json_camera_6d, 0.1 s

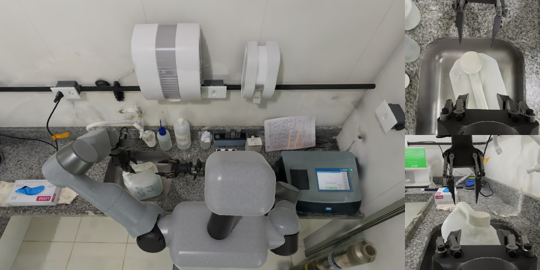R -232 172 1276, -97 2 26, 13 -82 55, 64. L -344 169 1247, 23 54 81, 1 83 -56, 52. Camera 1265, -2 -56 -83
{"right": {"position": [-0.232, 0.172, 1.276], "rotation": [-0.228, -0.569, -0.790, 0.130, -0.822, 0.555], "gripper": 0.064}, "left": {"position": [-0.344, 0.169, 1.247], "rotation": [0.972, -0.137, -0.190, 0.008, 0.832, -0.555], "gripper": 0.052}}

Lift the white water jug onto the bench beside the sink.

{"right": {"position": [-0.234, 0.173, 1.277], "rotation": [-0.230, -0.567, -0.791, 0.126, -0.823, 0.553], "gripper": 0.065}, "left": {"position": [-0.366, 0.169, 1.247], "rotation": [0.959, -0.229, -0.169, 0.101, 0.829, -0.550], "gripper": 0.053}}
